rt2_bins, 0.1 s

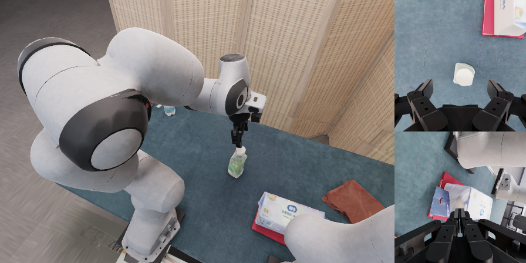R 225 -393 184, -28 71 -64, -37 54 76, 1. L 348 65 224, 1 -24 -97, -100 -7 1, 82. Camera -196 -14 892, 57 28 -77, 44 -90 0

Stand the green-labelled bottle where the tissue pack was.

0 128 128 128 128 128 128 252 128 129 129 128 128 128 1
